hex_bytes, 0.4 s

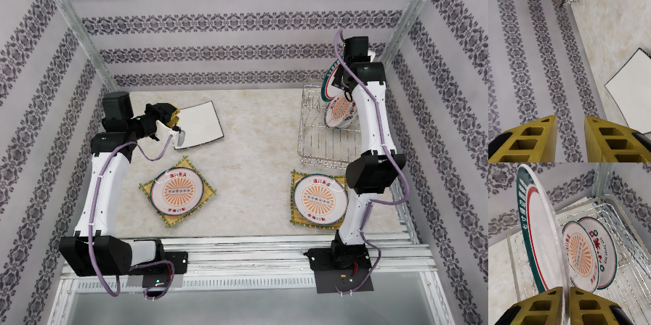R 340 652 675, 28 72 64, 87 9 -48, 3. L -213 625 521, 57 43 70, -26 90 -34, 18. Camera 952, -1 87 49, 100 1 0

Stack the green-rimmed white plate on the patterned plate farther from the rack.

4E254456E9CE6BC8E2FFF800800800800800800CC9
